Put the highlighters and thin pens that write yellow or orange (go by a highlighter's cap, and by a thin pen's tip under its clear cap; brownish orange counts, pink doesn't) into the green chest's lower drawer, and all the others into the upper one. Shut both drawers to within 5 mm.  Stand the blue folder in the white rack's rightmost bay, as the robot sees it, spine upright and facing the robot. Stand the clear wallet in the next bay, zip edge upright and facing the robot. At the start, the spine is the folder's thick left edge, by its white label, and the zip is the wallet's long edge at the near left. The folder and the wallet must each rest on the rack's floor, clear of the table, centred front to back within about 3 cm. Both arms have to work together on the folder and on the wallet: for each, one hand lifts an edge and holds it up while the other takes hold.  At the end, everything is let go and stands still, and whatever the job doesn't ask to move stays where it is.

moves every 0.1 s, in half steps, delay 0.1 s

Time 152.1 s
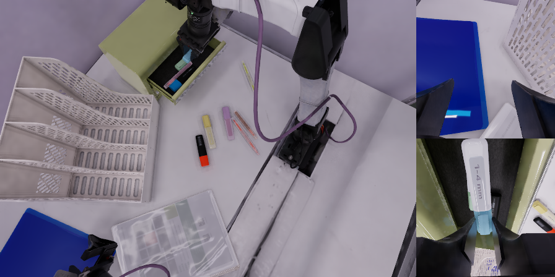C575 R490645352492598519578518440022 L419658215416519551550488586087

R480544499495502503490
R483536497495502503490
R488532493494502502490
R493526490494502502514
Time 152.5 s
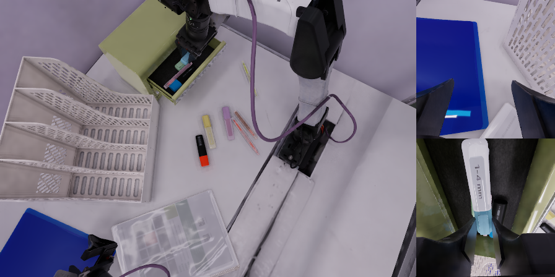C575 R488649354490597520578520441022 L419658215416519551550488586087

R492520488493502500510
R494520487493502500509
R495518486493502500500
R497518488493502500500
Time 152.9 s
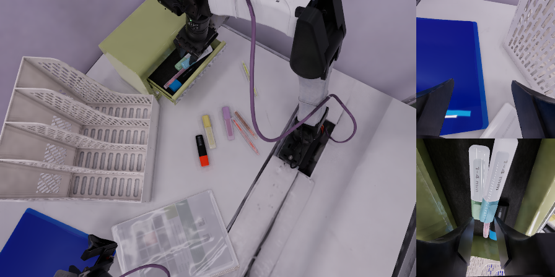C575 R487650354490597521578521441032 L419658215416519551550488586087

R497518488493502500500
R498518487492502498500
R498518487492502498500
R498518487492502498500
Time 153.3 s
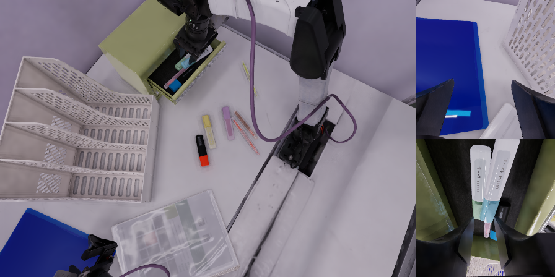C575 R487650354489597521577521440032 L419658215416519551550488586087

R498518487492502498500
R498518487492502498500
R498518487492502498500
R499518488492502498500
R500514490
R502508492
R501502494
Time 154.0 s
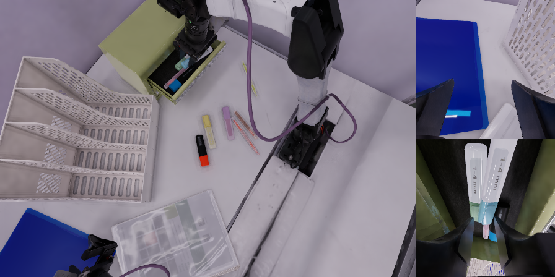C575 R487652353490598518577519439032 L419658215416519551550488586087

R502502496
R502502496
R502502496
R502502496
R503502498
R503502498
R503502498
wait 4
R503490498
R505482497
R508454494
R509426492
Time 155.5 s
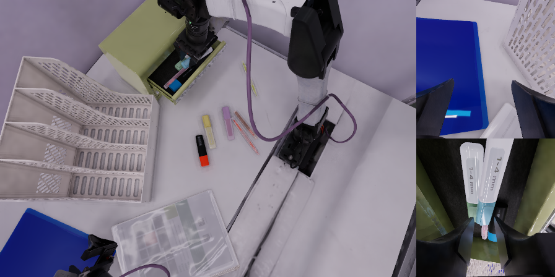C575 R488652352491598517577517439032 L419658215416519551550488586087

R513396487504496502500
R518380480505494504500
R546414447506480498500
R570444419508466494500
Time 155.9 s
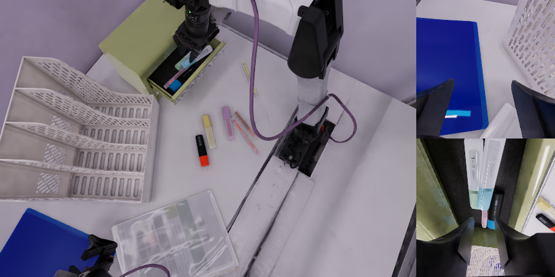C575 R489644351492598516577516439032 L419658215416519551550488586087

R587472393510452491506
R589490389512446489506
R579508403516444492508
R568524415517444493505
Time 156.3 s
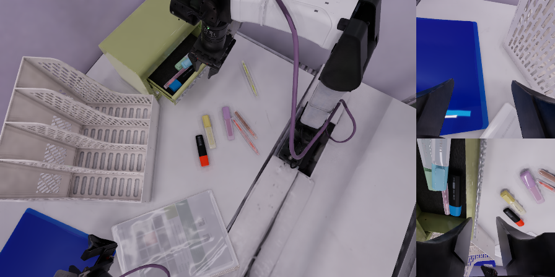C575 R502642334495599514589511455037 L419658215416519551550488586087

R558540425517444493500
R548550431518442495500
R537560441519444497500
R530568448519444497500
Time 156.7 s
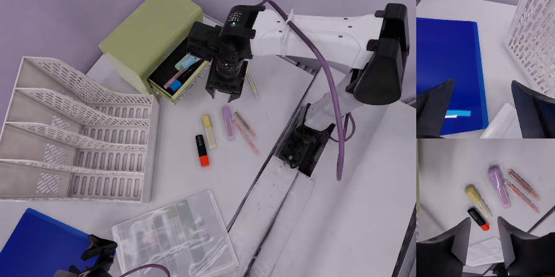C575 R515651319499599515598504480041 L419658215416519551550488586087

R518558462517452500500
R508550473517458503500
R497530488514470507500
R491514494513476508500
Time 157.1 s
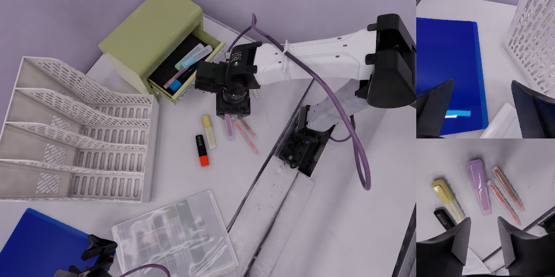C575 R521664310501598518600498503041 L419658215416519551550488586087

R487502502511484509500
R488498503511486509500
R494498502510488508500
R496498501511488505500
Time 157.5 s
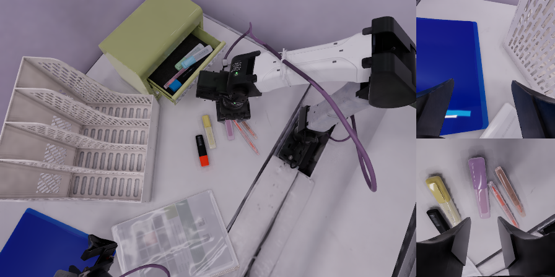C575 R521667309499598520600499509041 L419658215416519551550488586087

R496498501511488505500
R496498501511488505500
R498500501508488504500
R498500501508488504500
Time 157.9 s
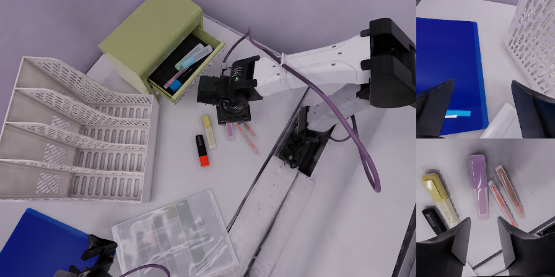C575 R522668307499598521599499512041 L419658215416519551550488586087

R495496503508490504500
R493494504508490504500
R492490506508492504500
R494490506508492504500
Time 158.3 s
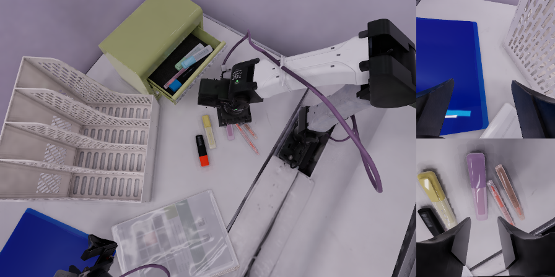C575 R522669307499598521599499514041 L419658215416519551550488586087

R494490506508494504500
R494490506508494504500
R496490508508494504500
R496490508508494504500
R496490508508494504500
R496490508508494504500
R496490508508494504500
R494492506506494506500
R495492503505496504500
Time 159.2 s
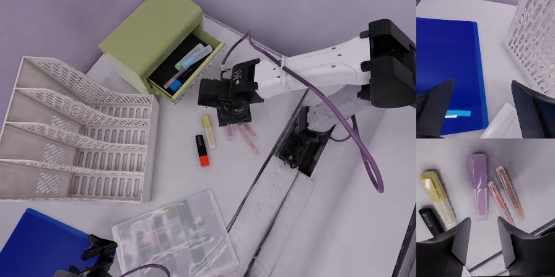C575 R522669307497597522599499516041 L419658215416519551550488586087

R497496502
hold
hold
hold
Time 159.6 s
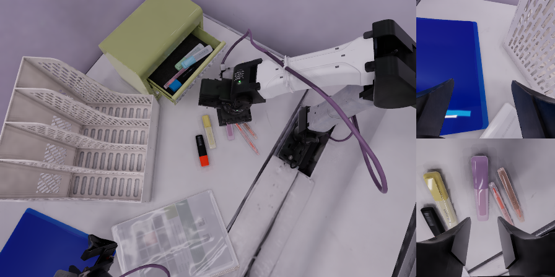C575 R522668307496597524599500517041 L419658215416519551550488586087

R496504501
R494510502
R492514503
R492520503
R492524503
R492528503
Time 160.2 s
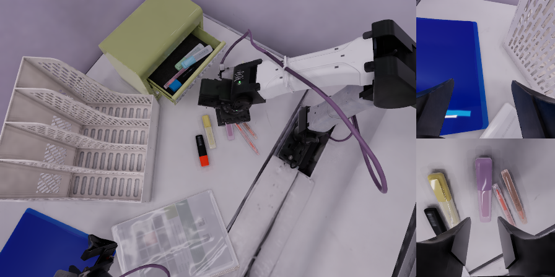C575 R520669308494597524598502517041 L419658215416519551550488586087

R493526504
R496526505
R499526506
R500526507
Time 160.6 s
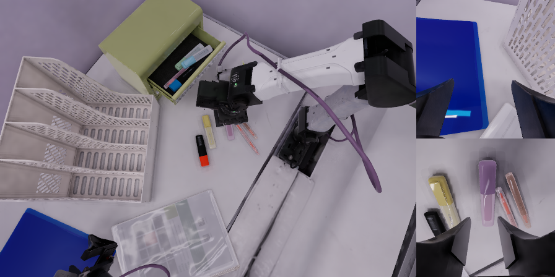C575 R519671308494597524598502518041 L419658215416519551550488586087

R500528507
R498528508
R501528509
R501528509
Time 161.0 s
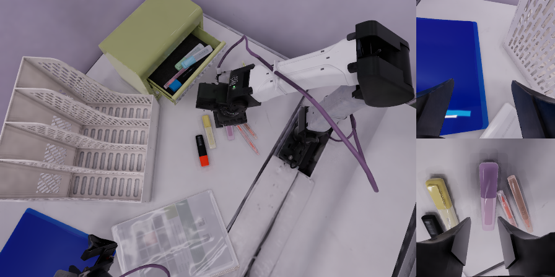C575 R519674308494597524598502519041 L419658215416519551550488586087

R501528509
R501526509
R502526511
R502526511
